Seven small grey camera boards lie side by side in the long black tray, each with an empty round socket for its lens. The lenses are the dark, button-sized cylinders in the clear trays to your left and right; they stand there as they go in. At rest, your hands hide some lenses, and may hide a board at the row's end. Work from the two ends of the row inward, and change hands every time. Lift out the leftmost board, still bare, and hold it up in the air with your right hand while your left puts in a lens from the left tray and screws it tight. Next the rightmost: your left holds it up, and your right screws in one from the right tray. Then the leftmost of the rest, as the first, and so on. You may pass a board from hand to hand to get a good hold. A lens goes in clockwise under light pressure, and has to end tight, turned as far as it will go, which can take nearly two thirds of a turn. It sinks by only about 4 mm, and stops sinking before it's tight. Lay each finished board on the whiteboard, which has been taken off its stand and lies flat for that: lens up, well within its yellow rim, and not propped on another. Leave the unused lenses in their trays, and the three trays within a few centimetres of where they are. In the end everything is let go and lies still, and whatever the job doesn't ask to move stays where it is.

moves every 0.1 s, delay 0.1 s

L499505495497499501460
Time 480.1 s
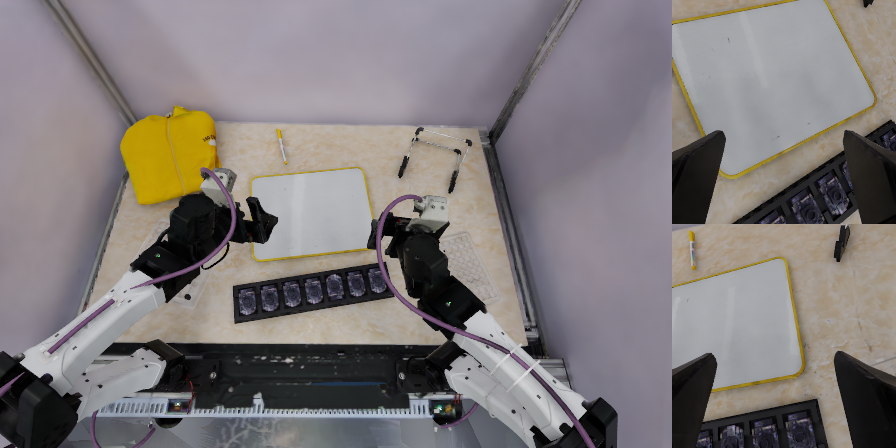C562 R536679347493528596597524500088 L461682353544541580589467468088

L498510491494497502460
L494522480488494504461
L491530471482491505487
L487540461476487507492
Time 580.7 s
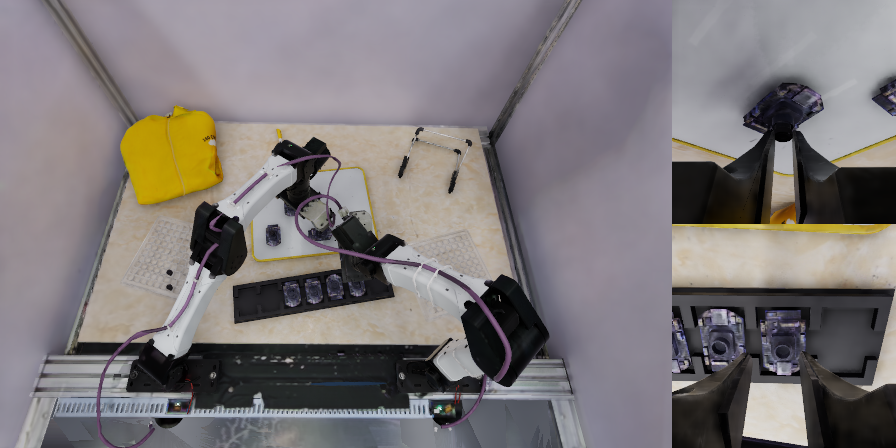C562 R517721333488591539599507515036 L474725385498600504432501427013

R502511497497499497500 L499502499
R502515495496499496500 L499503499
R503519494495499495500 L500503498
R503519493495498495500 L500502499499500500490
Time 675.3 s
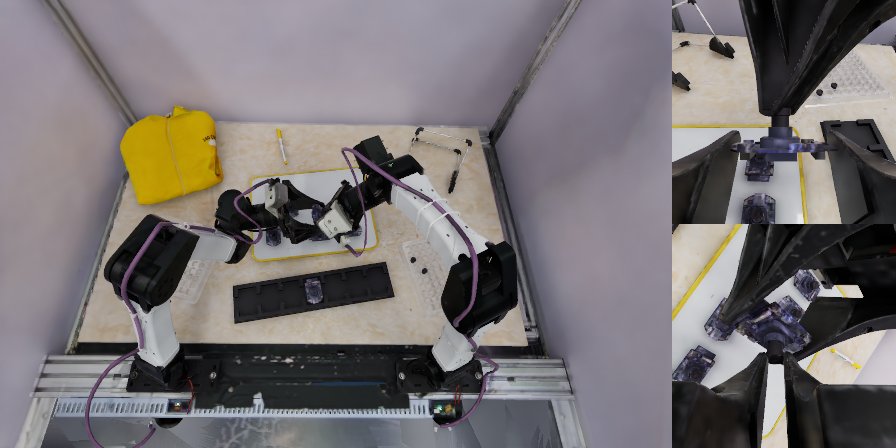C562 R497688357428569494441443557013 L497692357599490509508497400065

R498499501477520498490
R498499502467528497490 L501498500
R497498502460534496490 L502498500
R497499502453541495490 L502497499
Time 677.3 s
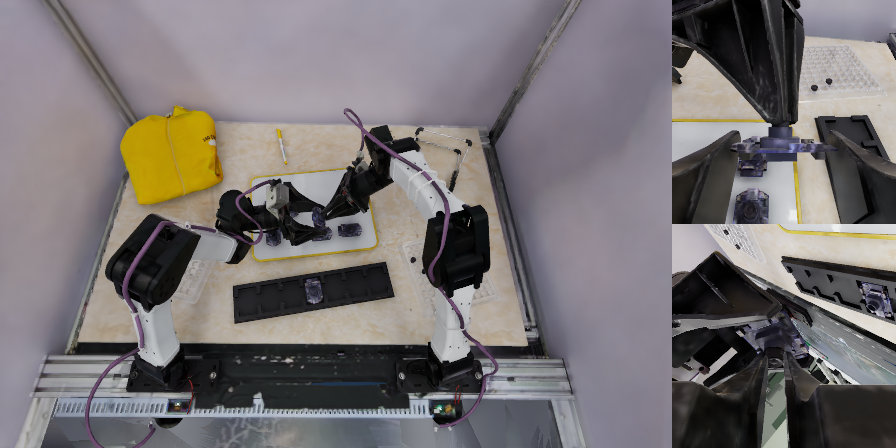C562 R498693358424564489560563450013 L497694356599491507507493400065

R501496500443552492490 L500492503503499498490
R501496500445549492490 L500493504503499498490
R501497500447547492490 L500494504502498499490
R500498500454539493490 L500495504
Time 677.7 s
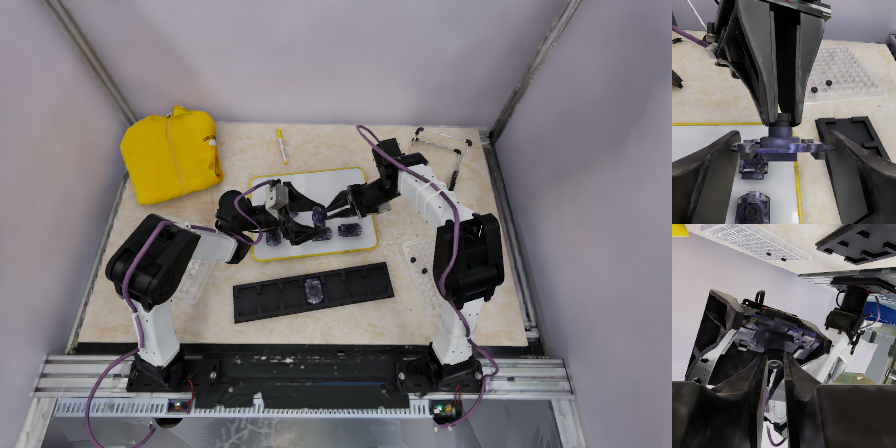C562 R498692357423563492529523407013 L498693356599490507506495400065

R500499501462533494490 L500497504
R500499501474523495490 L500498503
R500500500483515496490 L500499502
R500500500490508497490
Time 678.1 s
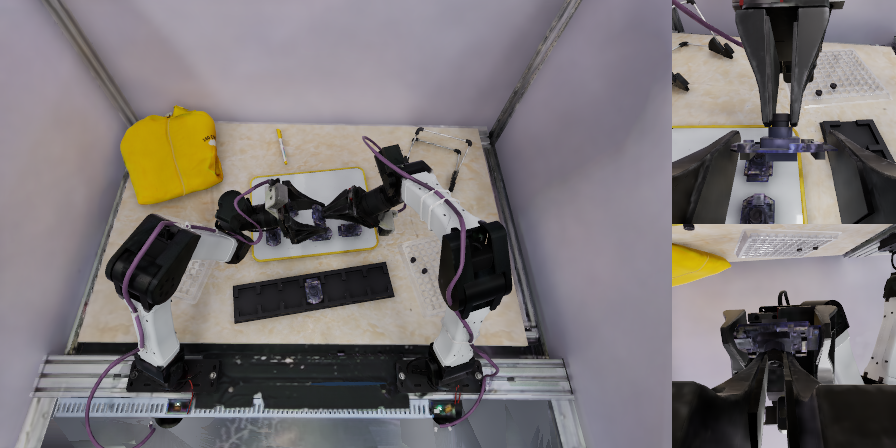C562 R498692358423563493502492400013 L498692357599489509508496400065

R500501499493505497490
R500501498495504497490
R500501498495504497490
R500501498496503497490
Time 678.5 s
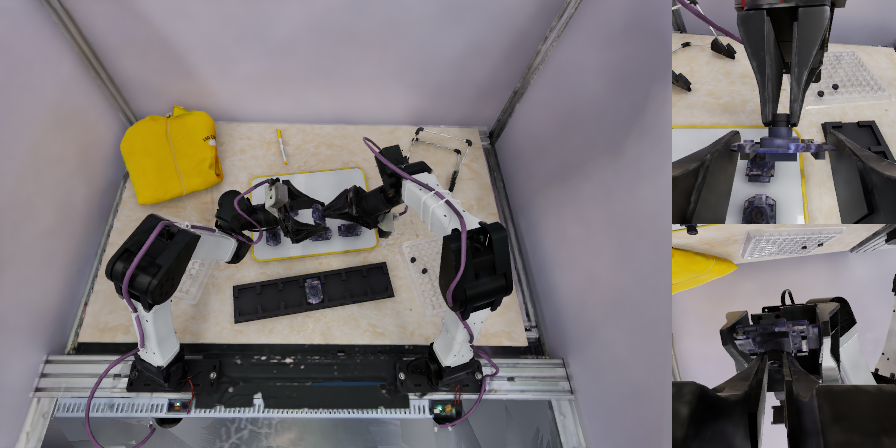C562 R498692358423563493499488401013 L498692358599489509509496400065

R500501498496503497490
R500501498496503497490
R500501498496503497490
R500501498496503497490
R500501498496503497490
R500501498496503497490 L500500498
R500501498496503497490 L500500498500501500524
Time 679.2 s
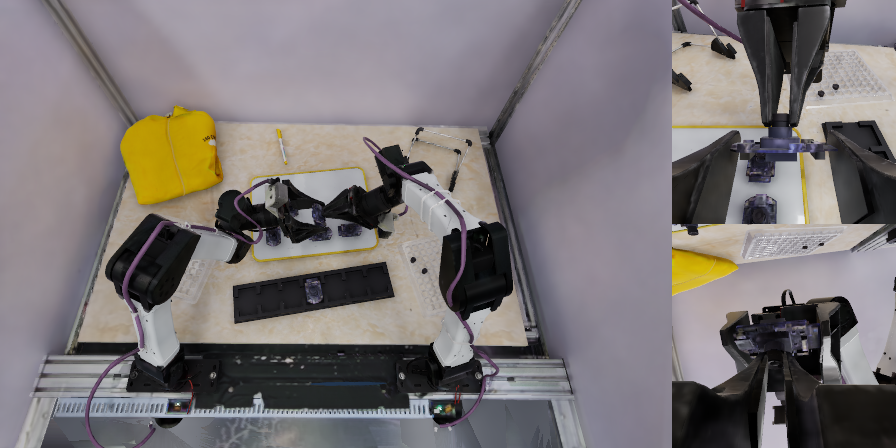C562 R498692358423563493498488401013 L498692358599489509509496400064

R500501498496503497490 L500500498500501500524
R500501498497503497490 L500500498500501500522
R504499500498502498490 L496512497495501503500
R507498503 L494524499490500505500
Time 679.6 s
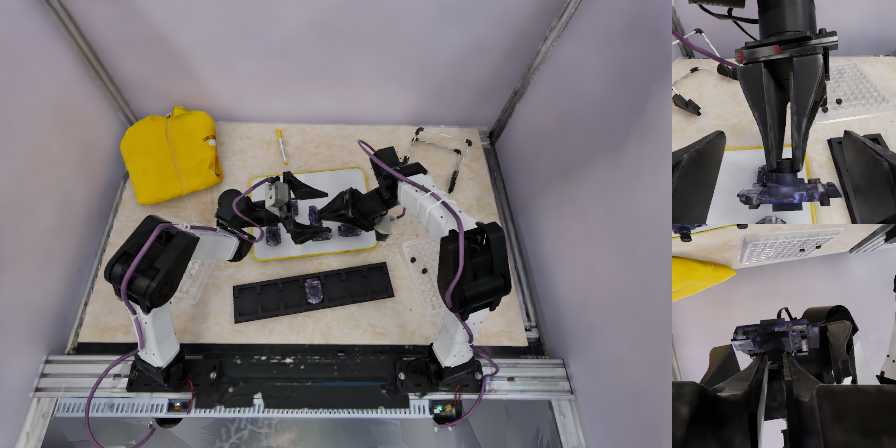C562 R496693357424564492498485401013 L500686357598484507508505400087

R507496503 L495526498489501505500
R505496501 L495525498490501505500
R504495501 L495523498491501504500
R502495501 L496520498492501504500
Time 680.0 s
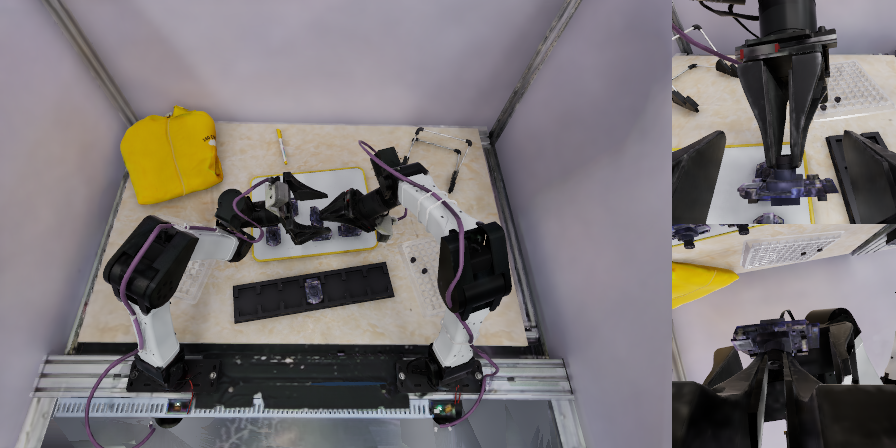C562 R497693357424565492496483402013 L499687357599486507508503400087

R502494500 L495515498494501502500
R502493501503498501490 L492511498496501501500
R504490501505497501490 L485507497
R506488502506496501490 L479502497
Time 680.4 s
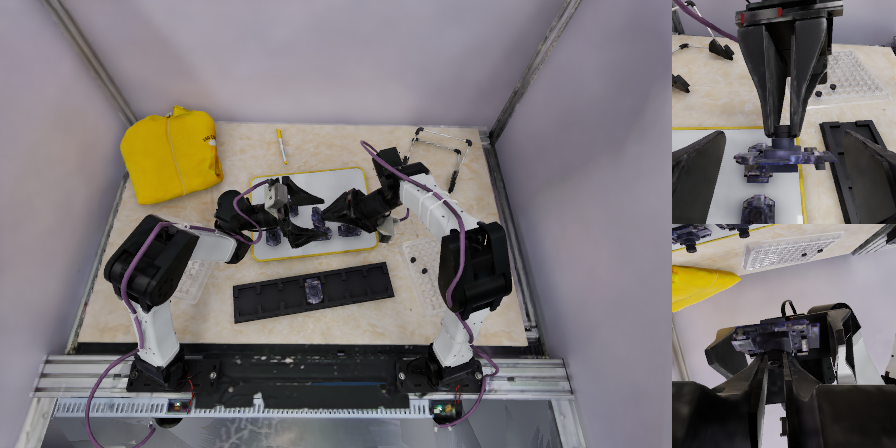C562 R498693357425565491495481402013 L497692357599489508508496400087

R506486502508495502490 L476499496501500499500
R507486502508495502490 L475495495503500499500
R507491504510490500490 L481494491500496502500
R507494506513486498490 L487492487497491504500
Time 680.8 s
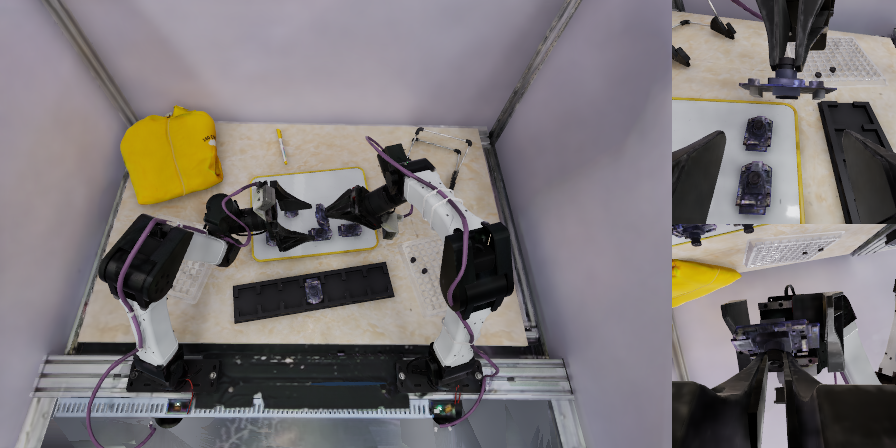C562 R500691358425566492497485401013 L489698357599493511511490401087

R508504513518476493490 L497492483491484509500
R510522517521468487490 L503495484487477513500
R514537521525457481490 L508507484479470518460
R518544520529450477490 L507520483472464522460
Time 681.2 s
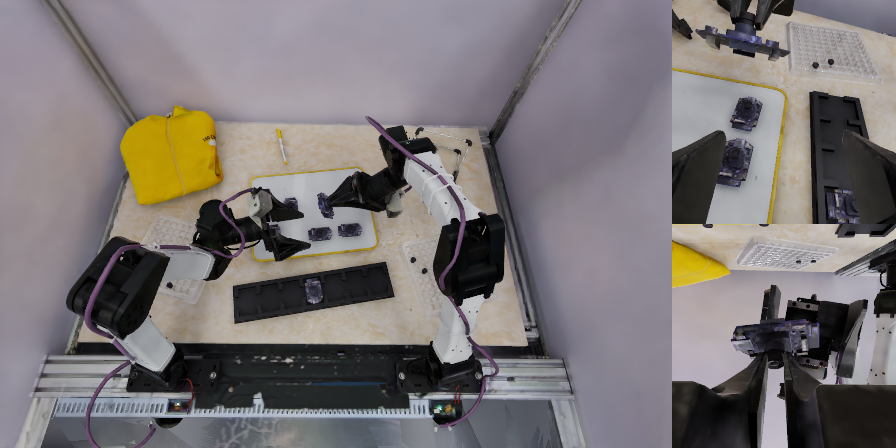C562 R502689365430571492515503401013 L487695350597502523523481405081

R521545518533443474490 L502532484466458527461
R524545516535439471490 L496539483461453530487
R523545513535437469490 L492540484459450531492
R521545512534437468490 L491531487461448531500
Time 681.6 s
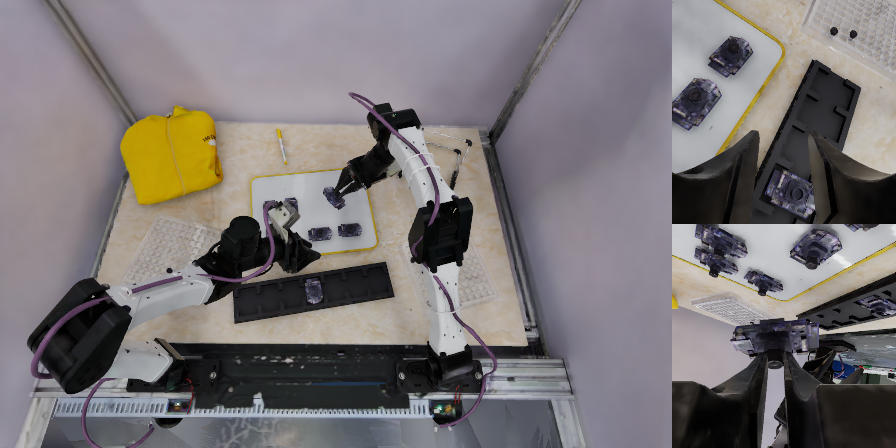C562 R507699377453588494559526424013 L492703339581537545557464426036

R521546510529442470490 L489525487465448530500
R522545513526447471490 L487528485466449530500
R520544515520457477490 L484533481468454529500
R516544517516466481490 L482531479470457526500
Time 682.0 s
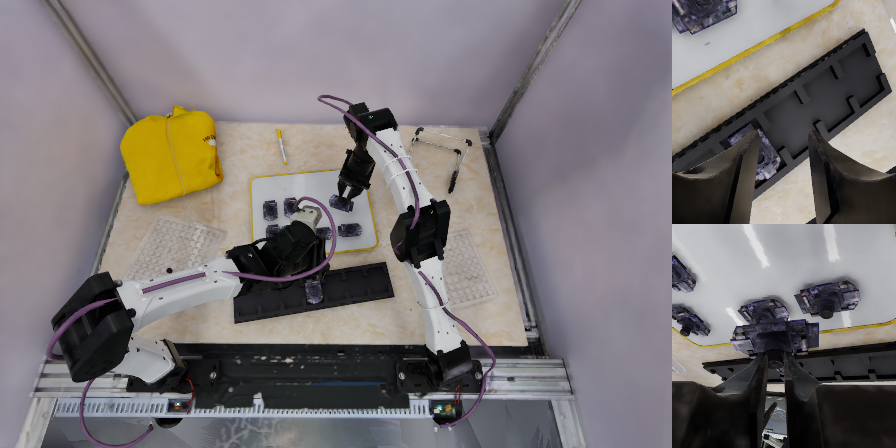C562 R511710378479598500593520470013 L495710333544574551590467470036

R509533516511477488490 L483524481477464521500
R504526515508485493490 L487517483482470517500
R500523511505490496490 L490510489490479512500
R499528506501492496490 L494504494495486507500
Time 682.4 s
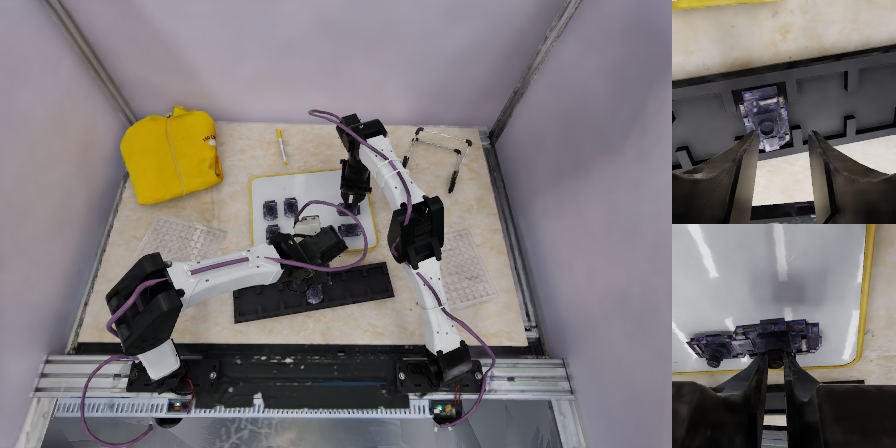C562 R515719380490599504599511490013 L492720328510592537599486507036

R499530503498493496490 L497499498500492504500
R499530502498494496490 L502494502502496501500
R499524502499495496490 L505493504504498500500
R499515502500495497490 L506493505504499500500
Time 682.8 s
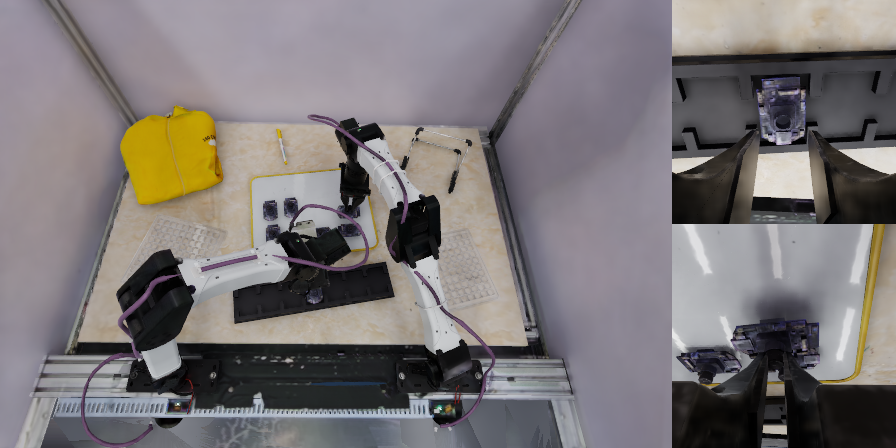C562 R515724381491600502599509492013 L490722325503595532598492516036

R498511503501495497490 L506493506504499500500
R498511503501495498490 L506493506504499500500
R498511502501495498490 L506494505504500500500
R498511501501495497490 L504496504
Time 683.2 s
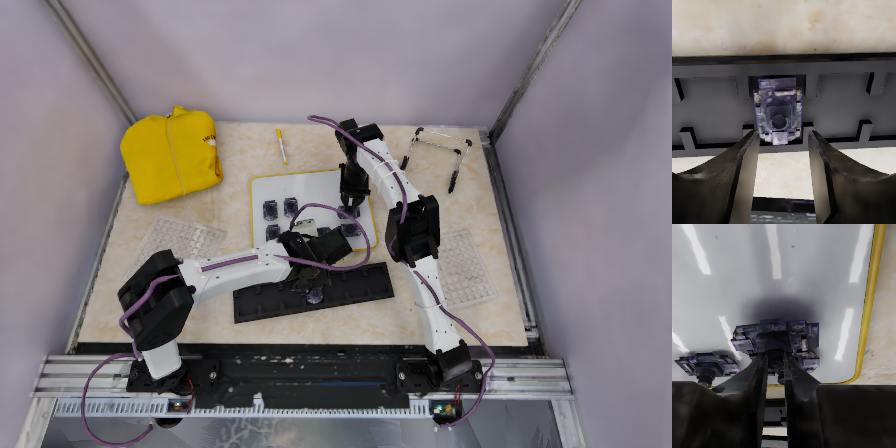C562 R515724381491600502599509492013 L491721326503594534598491516036

R498511501501496498490 L501498502
R498510501500497498490
R499506501
R501503501
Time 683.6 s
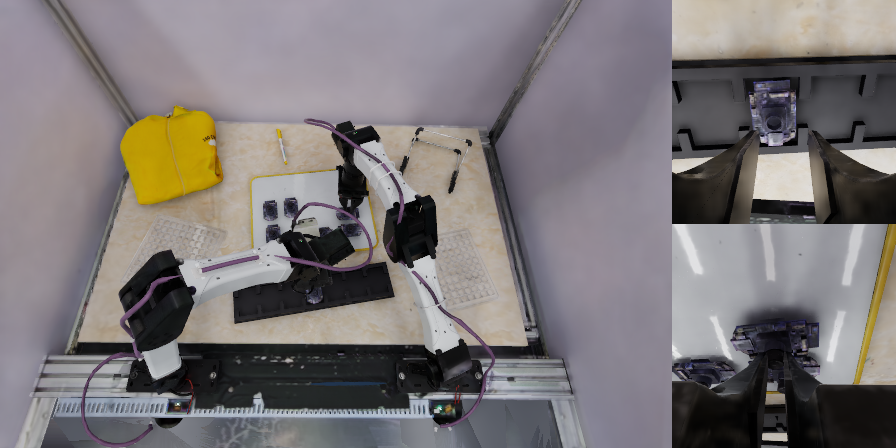C562 R514727381493600502600507496013 L491720327502593536598492516036

hold
hold
hold
hold
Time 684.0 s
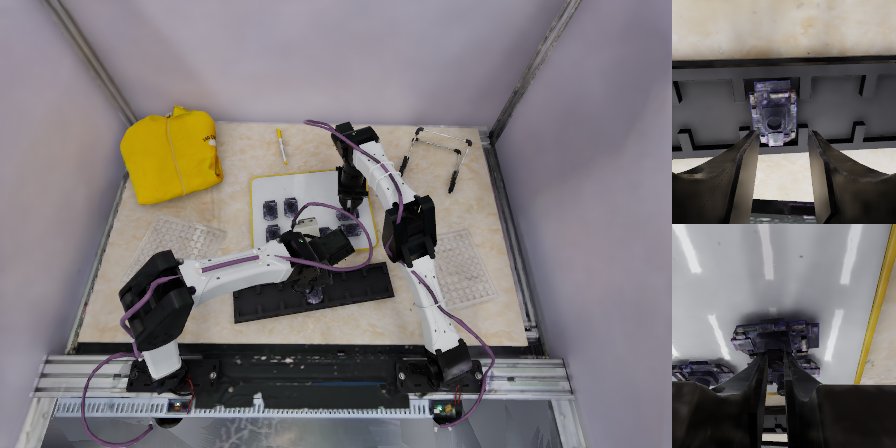C562 R514727381494600501600507497013 L491720327502593536598492516036

L500503499
L499506499499499501500
L499512497498499502500
L498517496497499503500
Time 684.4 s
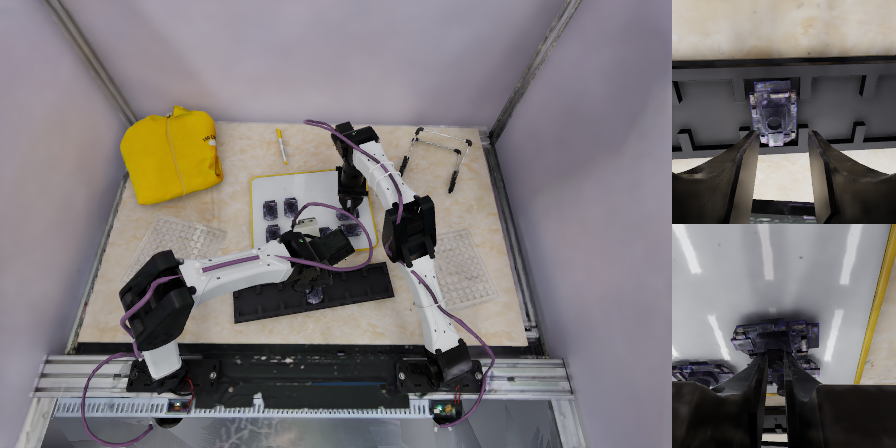C562 R514727381494600502600506497013 L491720327502593536598492516036

L498519495497499504500
L498519495497499504500
L498516495498499503500
L499513496498499502500
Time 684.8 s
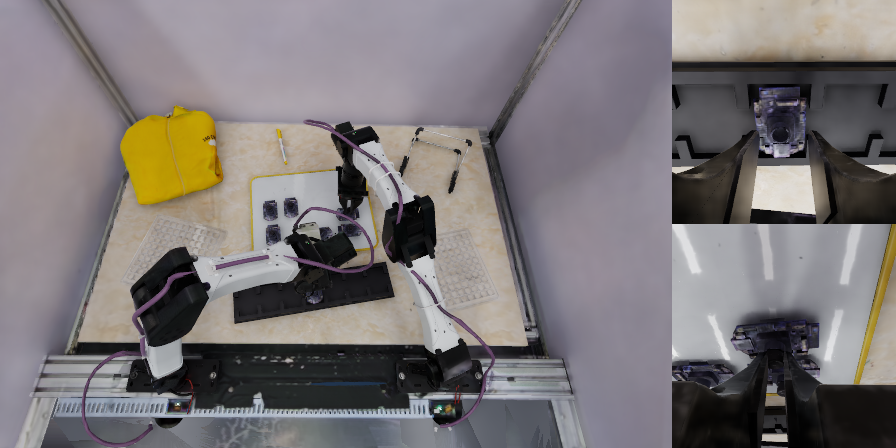C562 R514727381494600502600506497013 L490726326497594533598497517036

L500507497
L500505498
L500503498
L500502498
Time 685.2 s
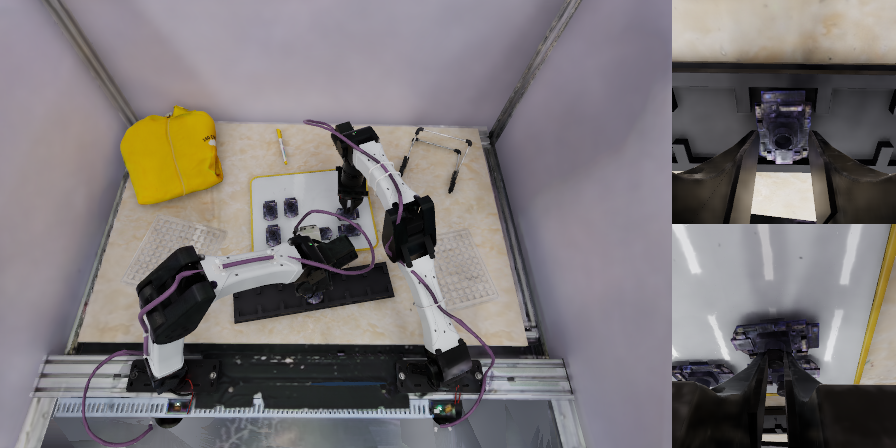C562 R514727381494600502600506497013 L490728325495595532598499518036

L500502498
L501502498
L500502498
L500502498
L500502498
L499502498
L498502498
L498502498
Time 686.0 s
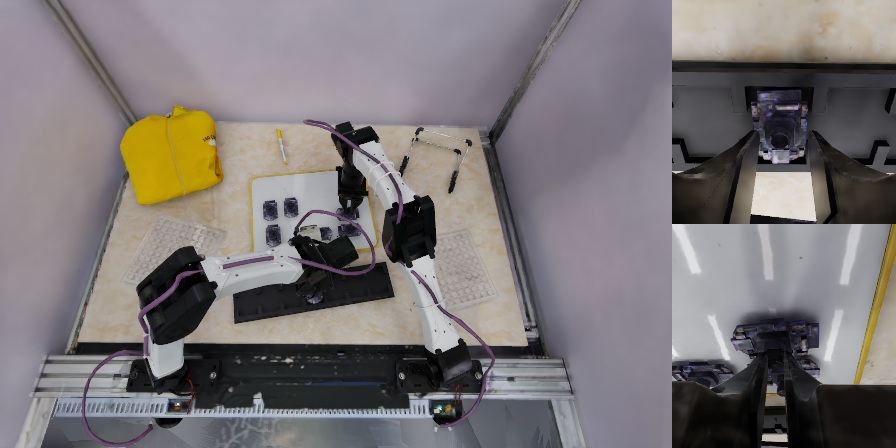C562 R514727381494600502600506497013 L491728325496595532598498518036

L498502498
hold
hold
hold
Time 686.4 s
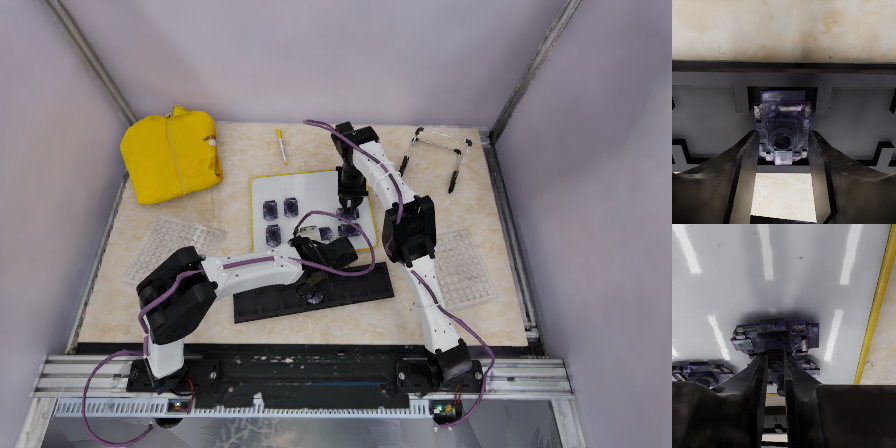C562 R514727381494600502600506497013 L490728325495595532598499518036

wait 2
R500500500500500500528 L500500500500500500464
R500500500500500500528 L500500500500500500464
R500500500500500500525 L500500500500500500478
L500500500500500500479
